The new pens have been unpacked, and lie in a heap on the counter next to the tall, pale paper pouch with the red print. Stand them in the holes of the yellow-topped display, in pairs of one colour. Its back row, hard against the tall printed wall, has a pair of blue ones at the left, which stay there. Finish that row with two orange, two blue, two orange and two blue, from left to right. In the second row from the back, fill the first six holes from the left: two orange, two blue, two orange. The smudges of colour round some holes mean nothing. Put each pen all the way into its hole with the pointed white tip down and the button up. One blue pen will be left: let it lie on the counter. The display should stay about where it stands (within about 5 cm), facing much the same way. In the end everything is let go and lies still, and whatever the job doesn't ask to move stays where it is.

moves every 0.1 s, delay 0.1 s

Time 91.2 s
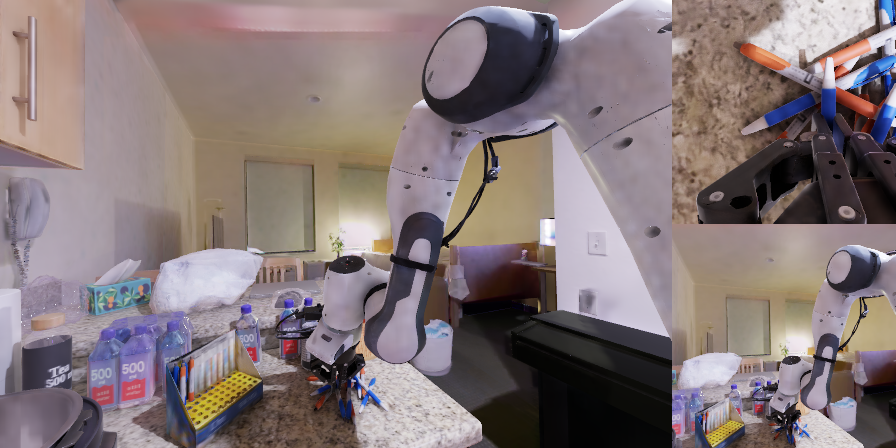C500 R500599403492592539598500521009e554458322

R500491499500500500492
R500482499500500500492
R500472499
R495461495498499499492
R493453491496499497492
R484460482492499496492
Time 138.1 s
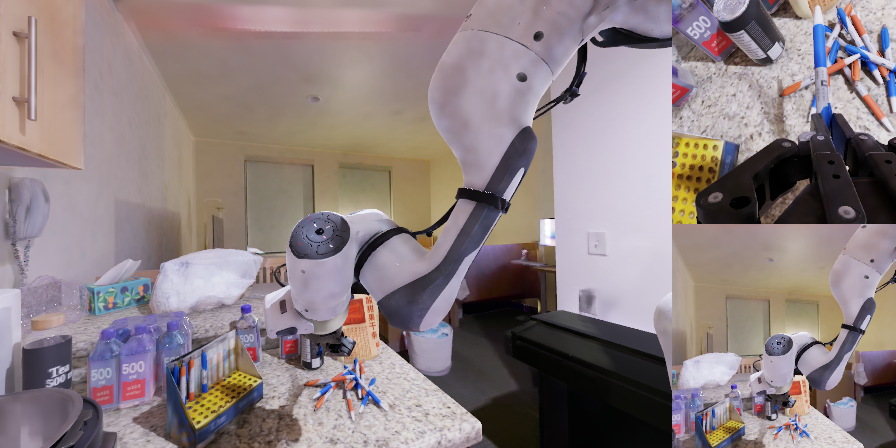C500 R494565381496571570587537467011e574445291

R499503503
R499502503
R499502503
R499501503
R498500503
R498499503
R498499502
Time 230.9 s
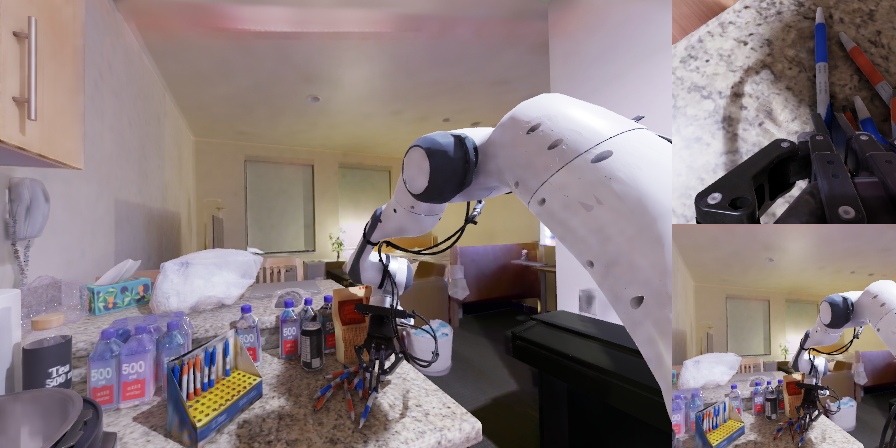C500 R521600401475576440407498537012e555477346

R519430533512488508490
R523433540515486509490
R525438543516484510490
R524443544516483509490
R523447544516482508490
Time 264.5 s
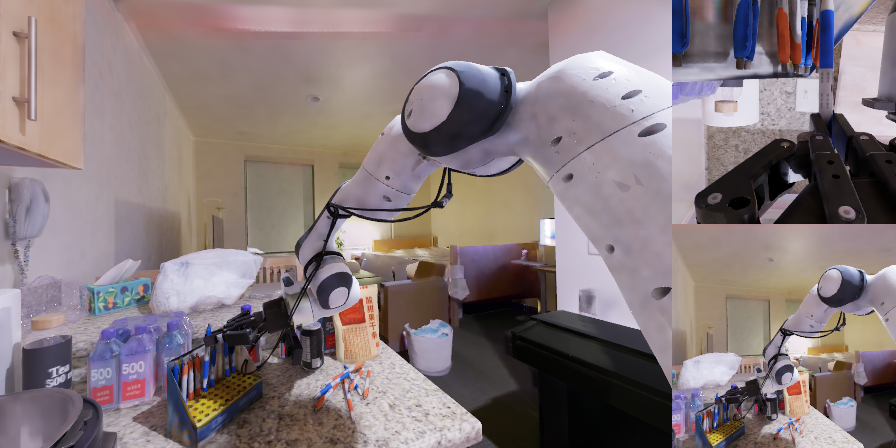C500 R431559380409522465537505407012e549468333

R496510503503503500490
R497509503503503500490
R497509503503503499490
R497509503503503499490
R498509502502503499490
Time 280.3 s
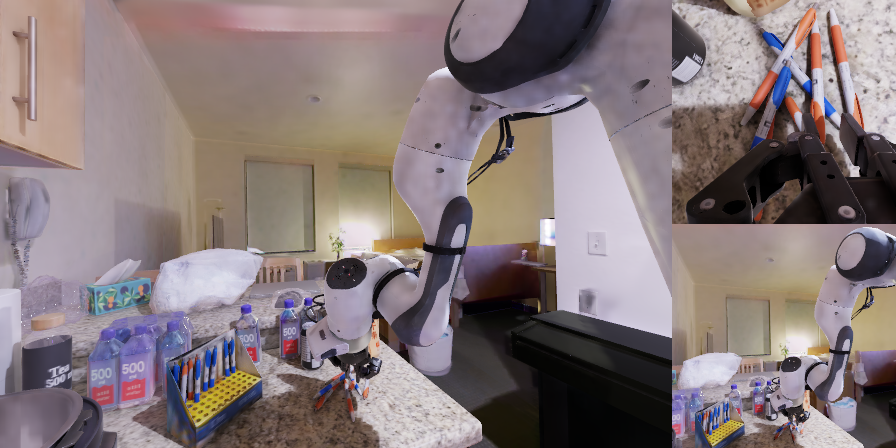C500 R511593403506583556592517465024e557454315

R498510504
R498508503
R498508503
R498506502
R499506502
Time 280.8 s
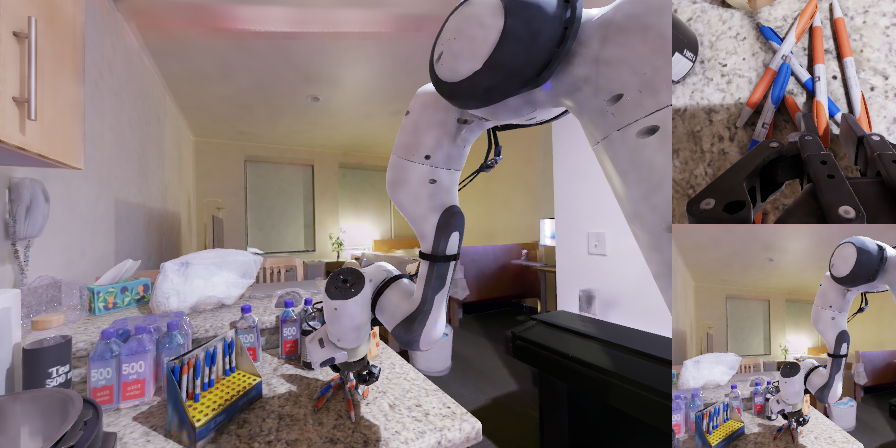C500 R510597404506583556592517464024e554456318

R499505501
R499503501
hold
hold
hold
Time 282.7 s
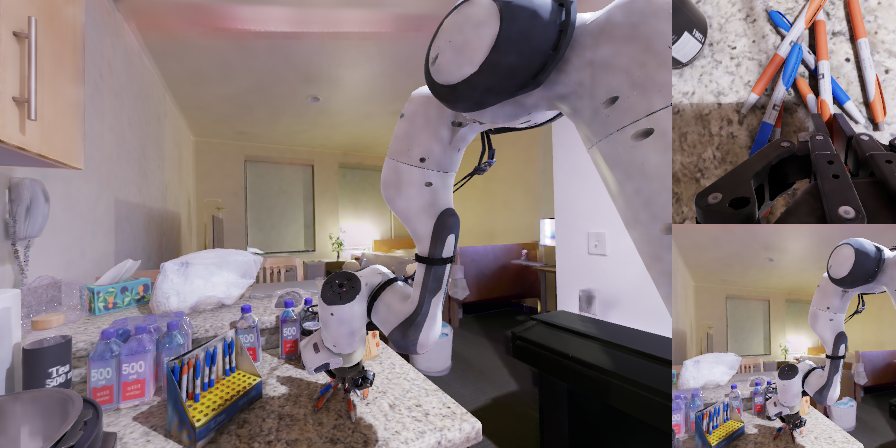C500 R506599401504583555592518466012e554456318

R503460476501502498490
R506449484501504499490
R507441489500506502490
R504437491499510506490
R502436491497513510490
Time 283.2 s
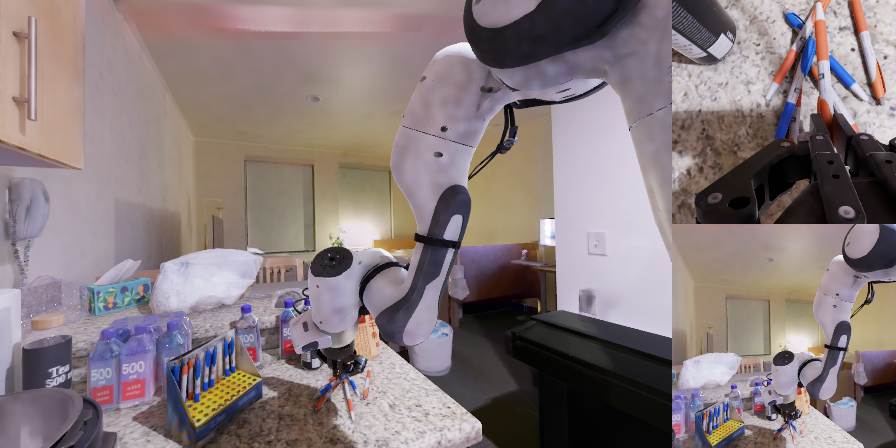C500 R501585397502584555589523461012e560451309

R500440490496516513490
R499444489495517514490
R498448489494518514490
R497451488493518514490
R500467487494512509490
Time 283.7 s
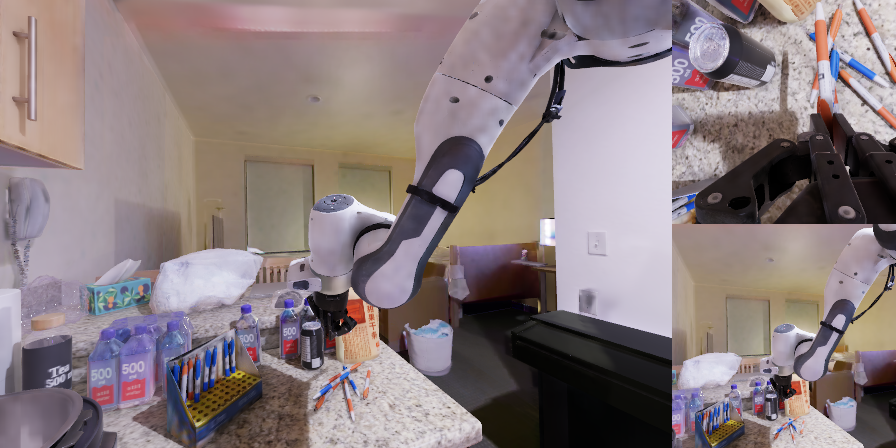C500 R496563398495586552572539443012e569447298

R504481488495506503490
R507494488496503499490
R508501489496501498490
R507502489497500497490
R507502490497500497490
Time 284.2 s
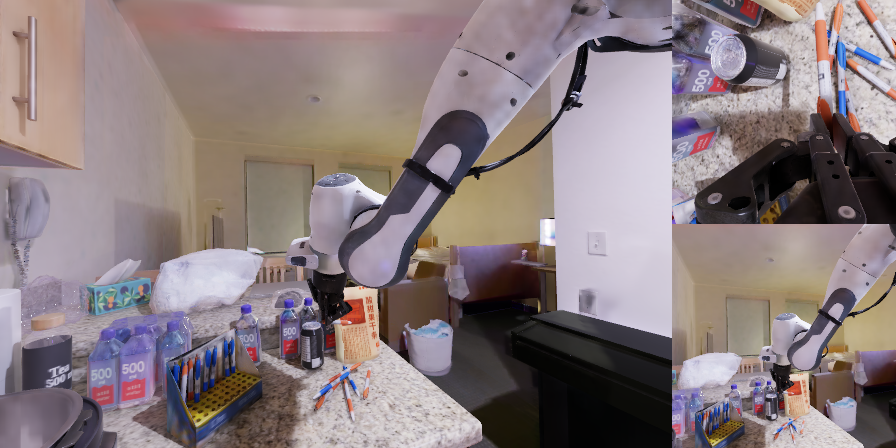C500 R495556398492586550564543436012e573446294

R506501491498500498490
R505499493
R504498495
R503498498
hold
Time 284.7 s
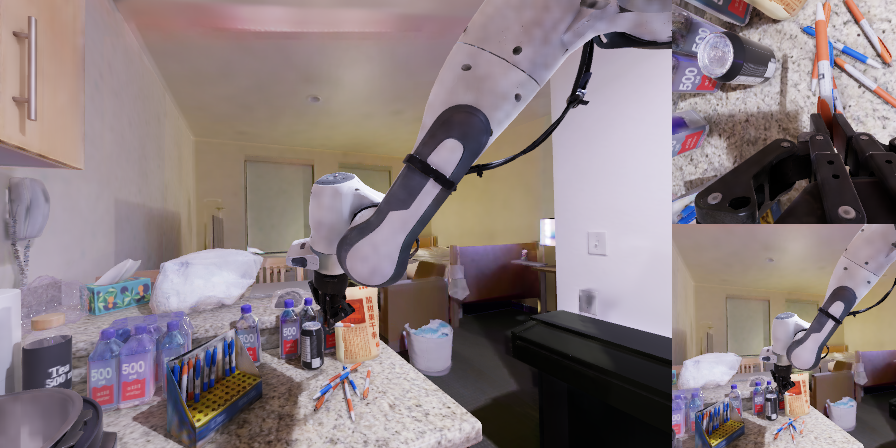C500 R497557395495588548565539435012e574445293

hold
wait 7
R499501501
R488498499496503505490
R478496498493506510490
R467492498489509514490
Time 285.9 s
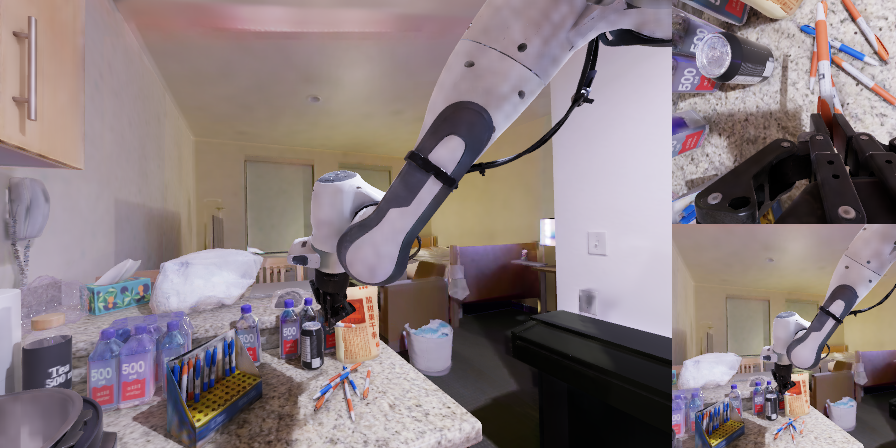C500 R496556394493589546563540433012e575445293

R461490500488510516490
R458490502487511517490
R459492504486512517490
R460493505486512517490
R461494506486512516490
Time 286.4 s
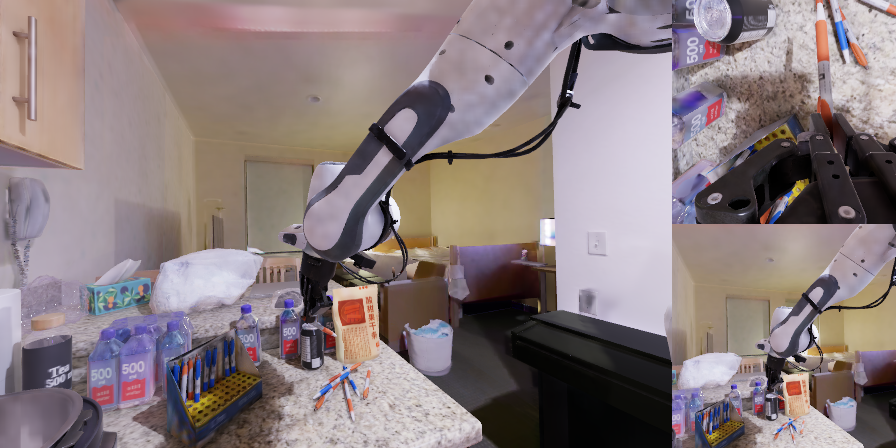C500 R485553391480592533545539420012e573446294

R462495506486512516490
R463496506485512516490
R464498505485512516490
R465499505486511517490
R466500505487511518490
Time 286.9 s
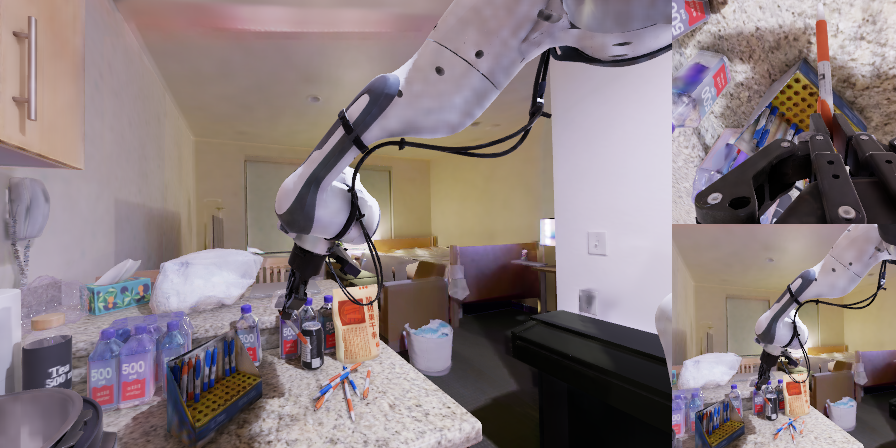C500 R470550390461590519520528406012e567447298

R468501504487511518490
R468502505488511518490
R468503505488511519490
R465506507489510520490
R463508510490510520490
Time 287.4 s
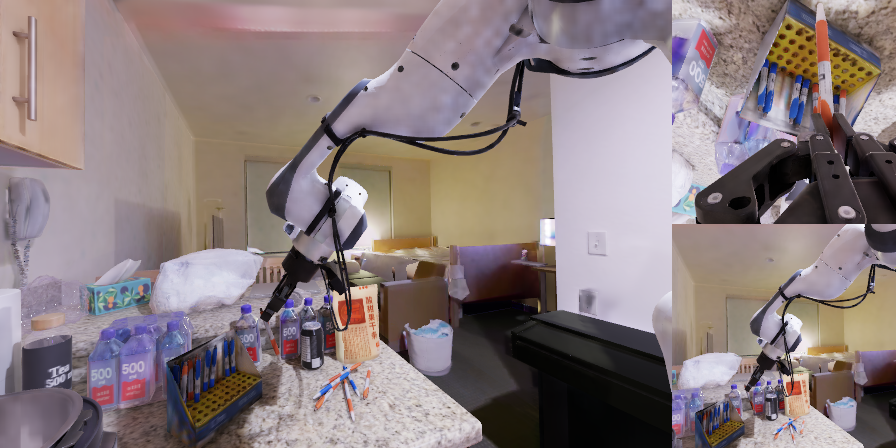C500 R459550389441580510500513401012e562448301

R459511517492509520490
R457513523495508519490
R465512524497506514490
R469514526499505510490
R473513526500504508490
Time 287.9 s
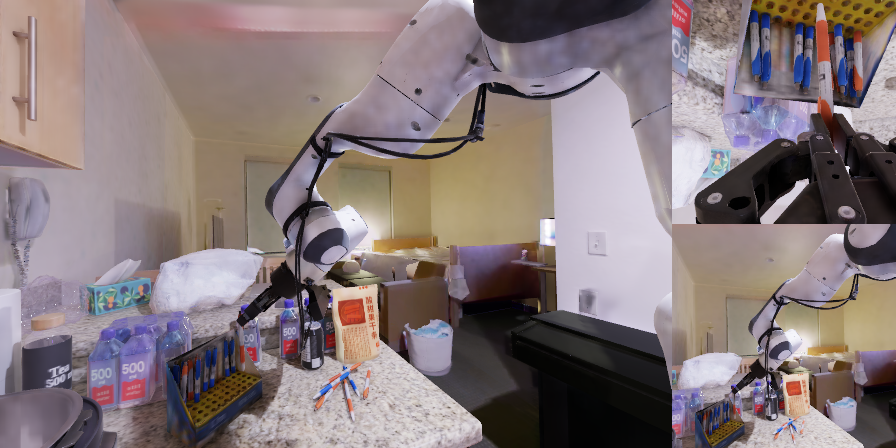C500 R445553390424564511488502401012e554452306

R475511524500503507490
R483509520500502505490
R486510518500501503490
R489510517
R489510516501501502490
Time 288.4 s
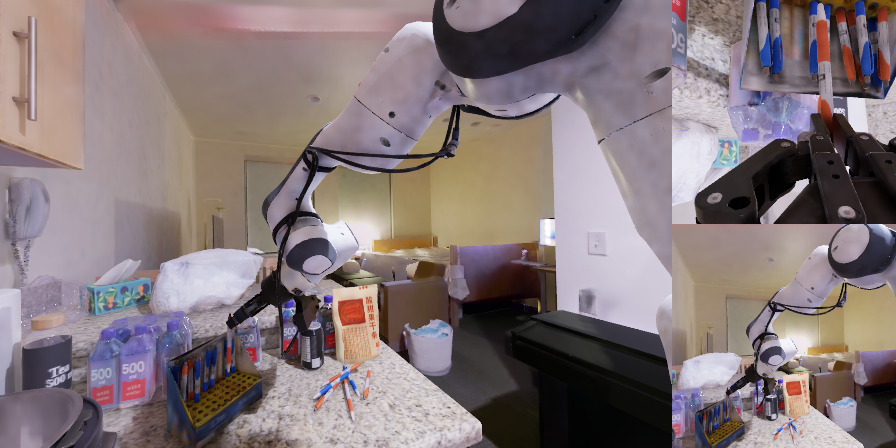C500 R438556395420559512485501401012e548456310

R491509514
R492510513
R493510513
R494509513
R495509512
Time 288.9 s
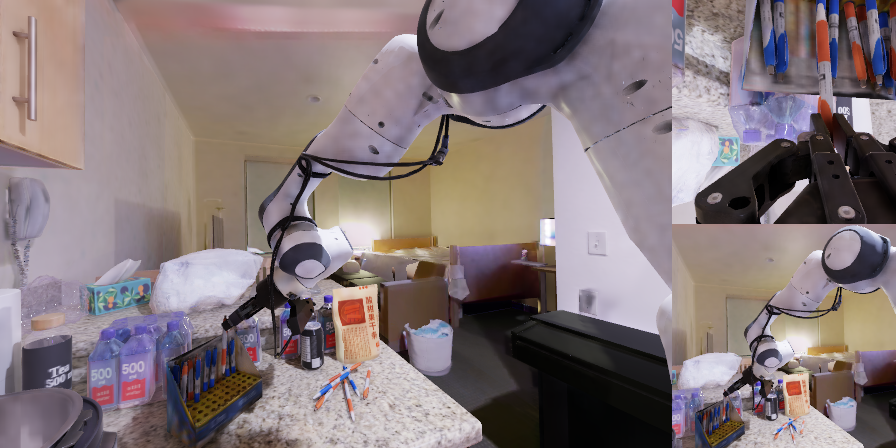C500 R434557396419557513485501401012e545458312

R496509512
R497508511
R499507510
R500506510
R501505509
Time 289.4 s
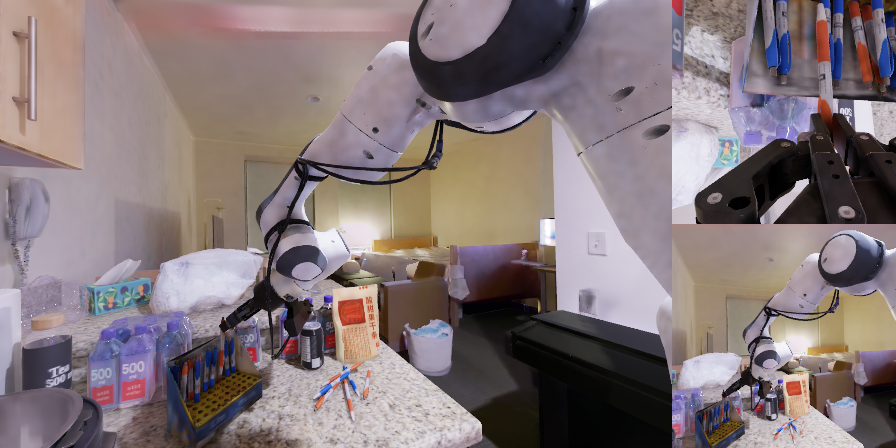C500 R433559397419557513485501401012e543459313

R501505509
R501505509
R501505508
R501504506
R500502503
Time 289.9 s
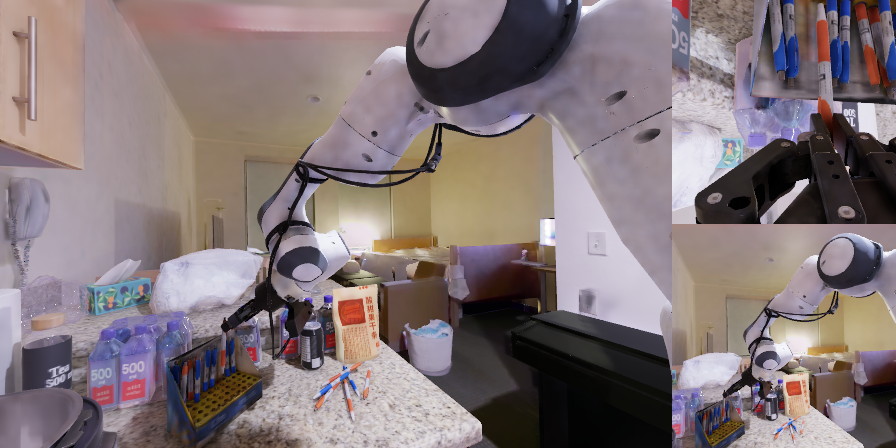C500 R433560399419557513485501401012e543460315

hold
hold
hold
hold
hold
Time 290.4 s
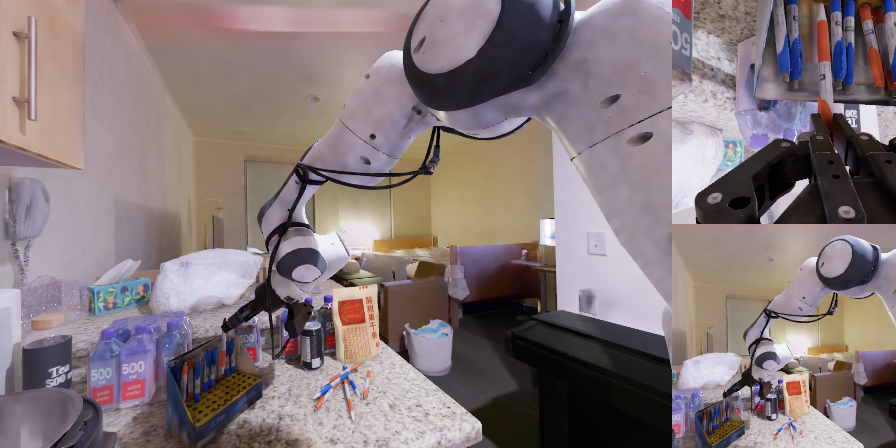C500 R433560399419557513485501401012e543460315

hold
R497501499
R494503499500499500490
R492504499
R492507499
R493510500
R494511500
R494512501501499499490
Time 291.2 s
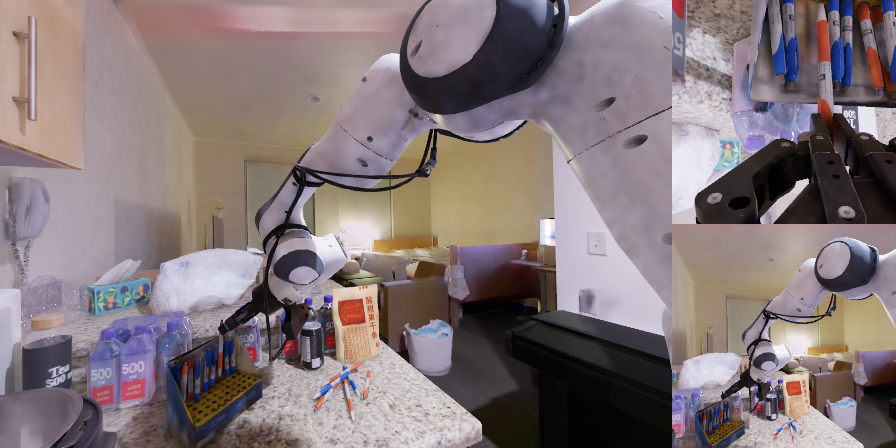C500 R431561399419557513485501401012e542461316

R495508501
R496505501
R497503501
R497502500
R497501500
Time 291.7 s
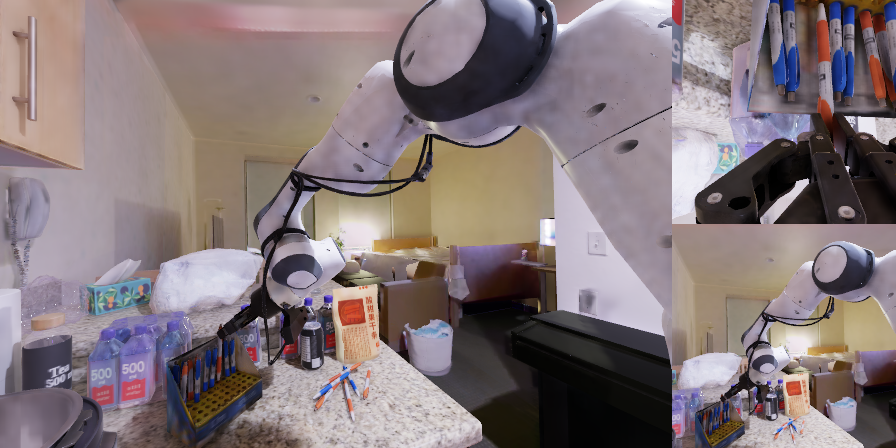C500 R430563399419557512486501401012e541462317

R498502500
R498502500
R499502500
hold
hold
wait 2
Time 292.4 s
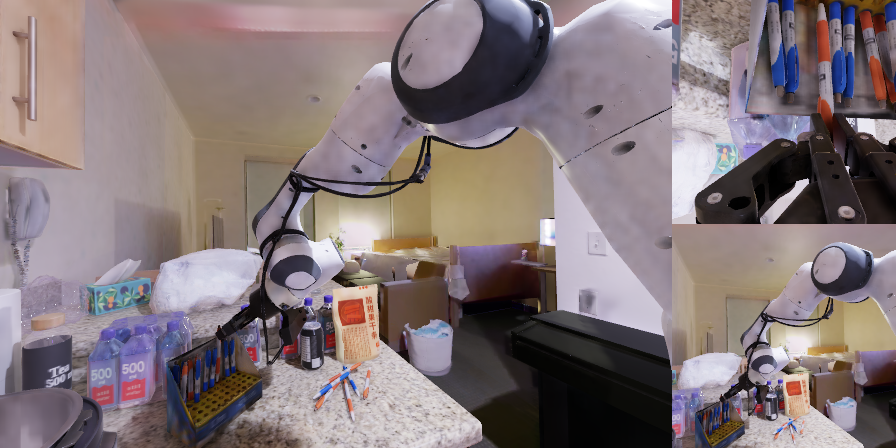C500 R430564399419557512486502401012e540462317

hold
R501501501
R500502502
R500504501
R500505501
R500505501
R500505501
R499505501
R499506501
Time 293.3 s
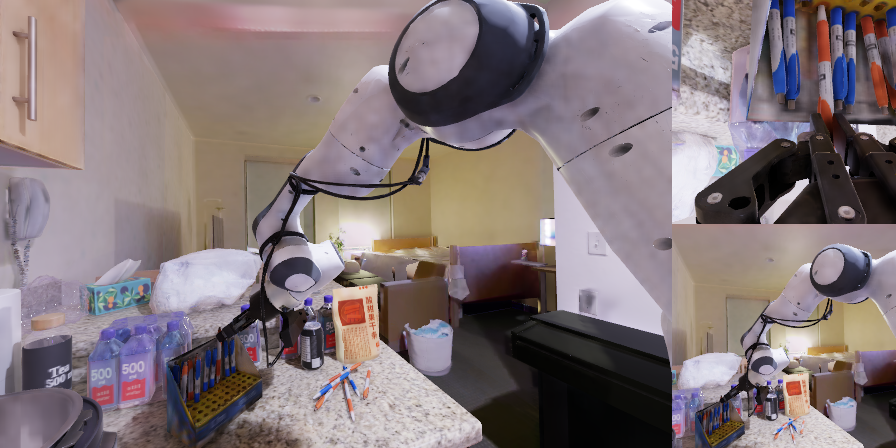C500 R430565399419558512486502401012e539463317

R499504500
R499503500
hold
hold
hold
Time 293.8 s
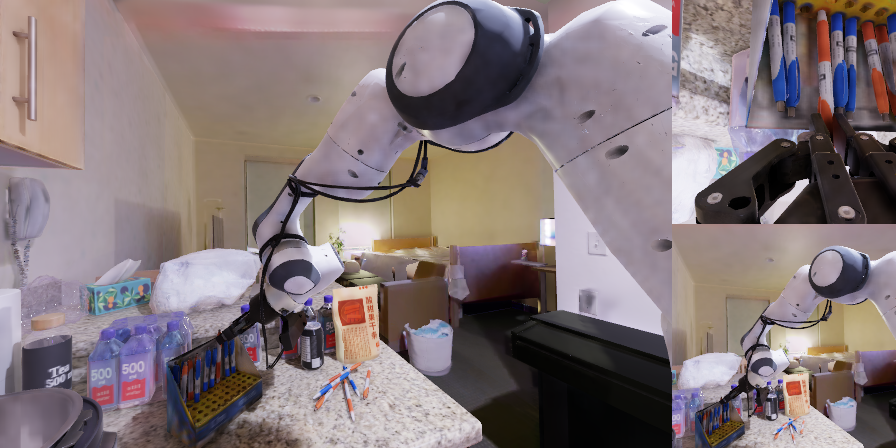C500 R430567399419558512486502401012e539464318

hold
R499504500
R499508500
R499509500
R499510501
R498509501
R498508500
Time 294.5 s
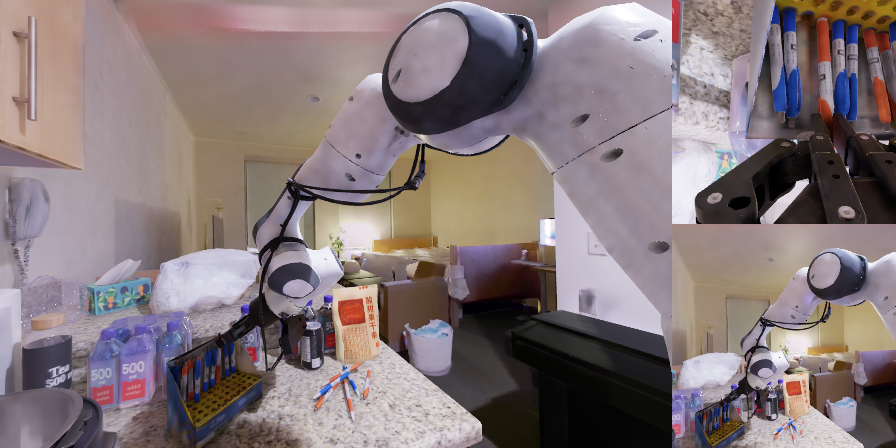C500 R429569399419558513486502401012e538465318

R498508500
R498509500
R498506500
R499503500
hold
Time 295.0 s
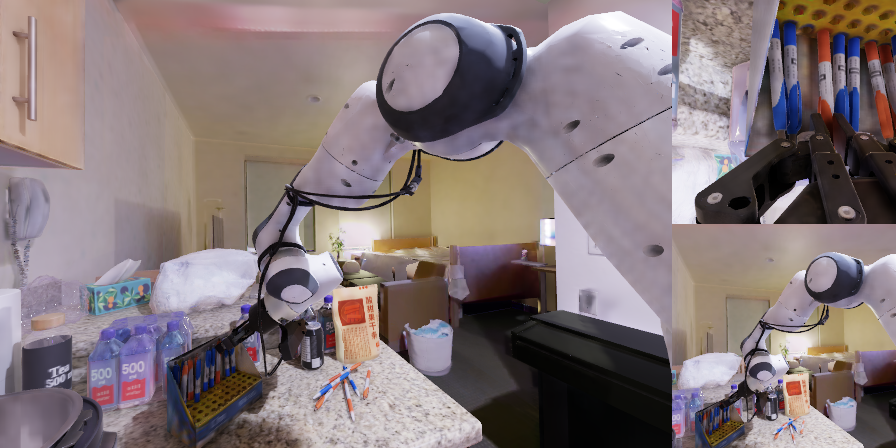C500 R429572399420558513486502401012e537466319

hold
hold
R499499500500500501514
R499499500500500501505
R499499499500499501505
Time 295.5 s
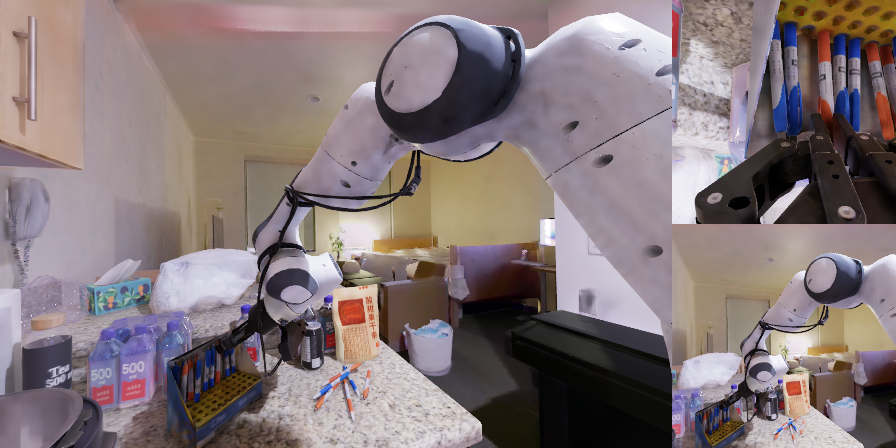C500 R429572399419558513485502401016e536466319

hold
hold
hold
hold
hold
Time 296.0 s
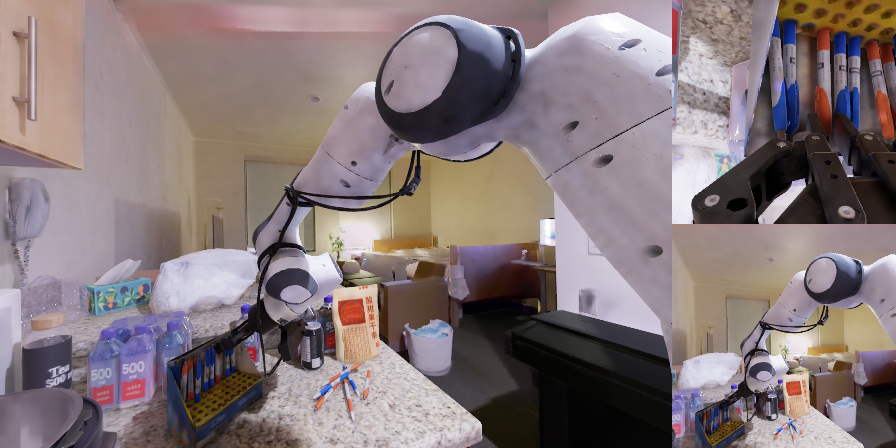C500 R429572399419557513486502401016e536466319

hold
hold
hold
R504496500
R505492499
R511483498501499498500
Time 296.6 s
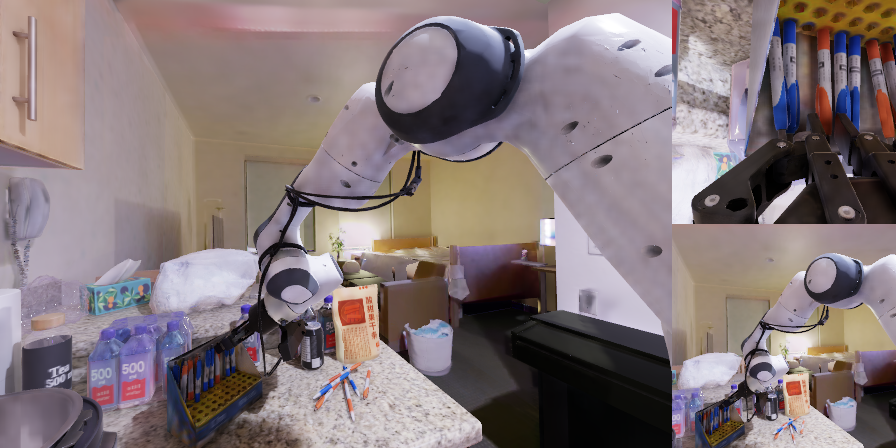C500 R429572400419557513486502401016e537466319

R517475495502498497500
R530470493505496492507
R542469489508495487507
R542475489507496487505
R547480488508495485500
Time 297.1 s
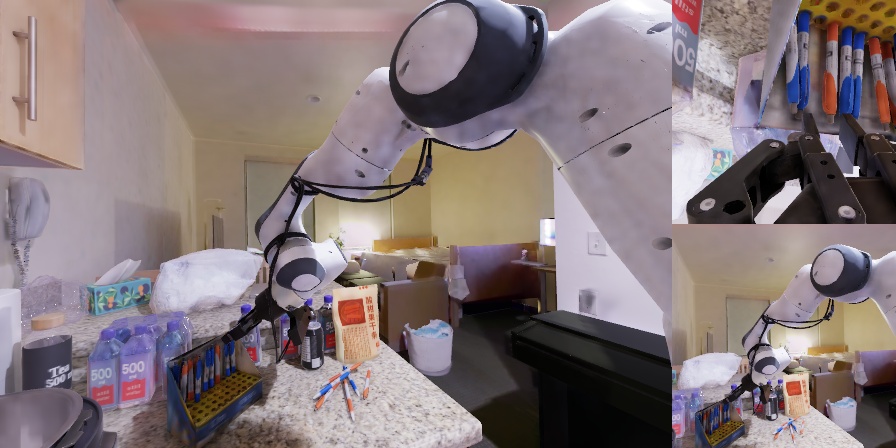C500 R433567401421560512491509401024e540463318

R552486488510494483500
R543491489508496486500
R545492490508495485500
R548492490510493483500
R539493491508495486500
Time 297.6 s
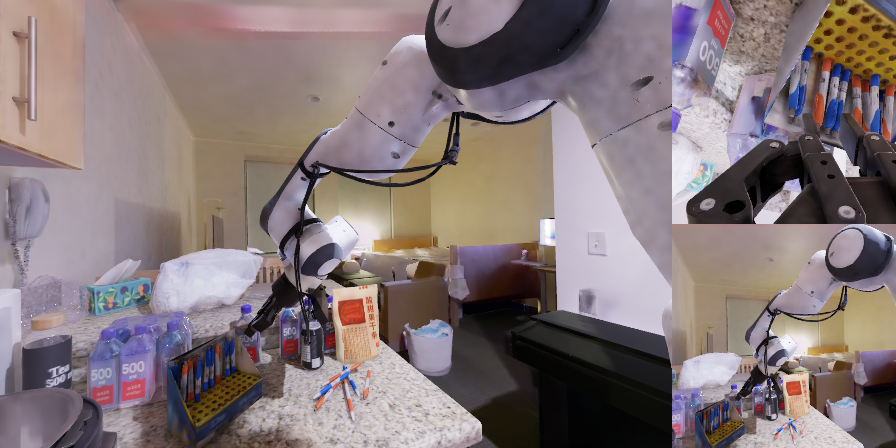C500 R447562400431571513503521402024e548456312

R542492491508494486500
R546492492509492484500
R537492493508495487500
R539492493509494486500
R542493492510492485500
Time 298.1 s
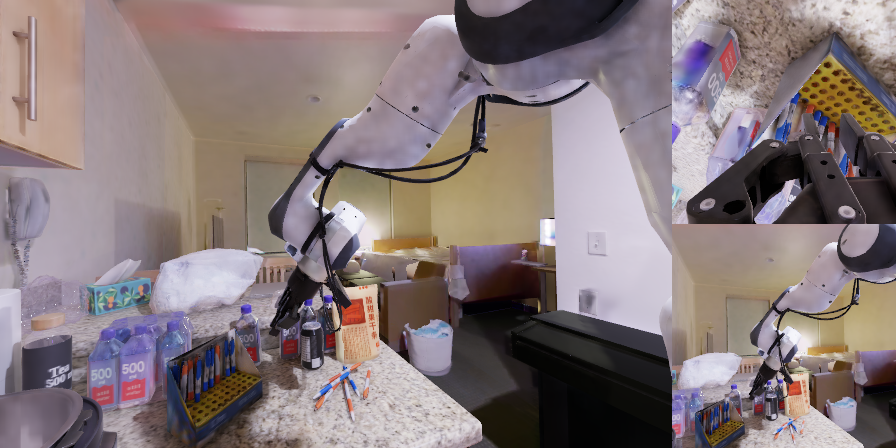C500 R462563400444582513520529407024e554453309

R547495493512490483500
R549495493513489482500
R549496493514489482500
R547497493514489483500
R544498493514488483500
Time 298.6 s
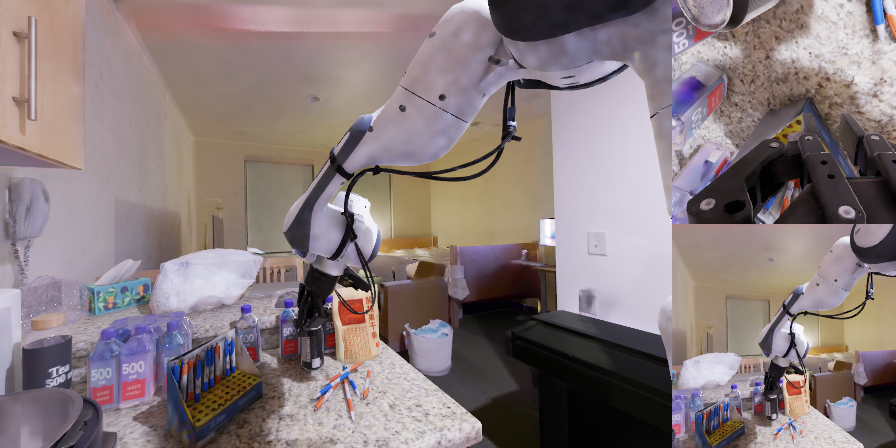C500 R478564401462591518542534416024e560450305

R542500493514488484500
R540500494514488484500
R539501494514488485500
R538502495514488485500
R537503495514487485500
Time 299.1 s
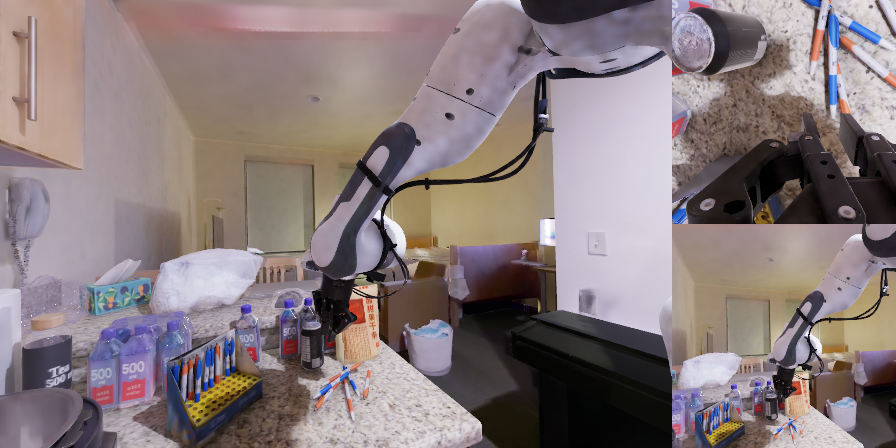C500 R497568401484594529568532434024e566448302

R534504496514487485500
R532506496514487485500
R528508496514488485500
R525510495513488485500
R520515495513488486500
